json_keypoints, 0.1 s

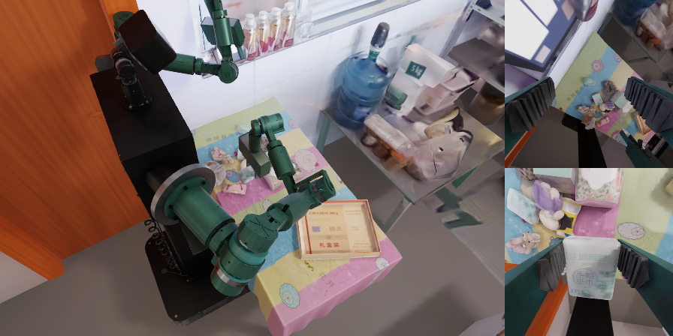R 279 19 159, 4 13 -99, 9 -99 -12, 53. L 397 434 397, 28 -1 -96, 60 -78 18, 80. Camera -75 -649 1230, 27 52 -81, 89 -46 0
{"right": {"points": [273.9, 4.1, 277.8, 275.7, 55.3, 163.3, 282.6, -16.5, 154.4]}, "left": {"points": [363.4, 435.3, 512.3, 427.1, 395.1, 406.4, 367.4, 473.2, 388.1]}}

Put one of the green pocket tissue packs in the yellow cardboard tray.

{"right": {"points": [303.7, -8.9, 273.0, 310.9, 24.0, 156.6, 306.0, -7.7, 151.9]}, "left": {"points": [363.2, 437.4, 512.3, 427.0, 397.3, 406.4, 367.3, 475.5, 388.1]}}
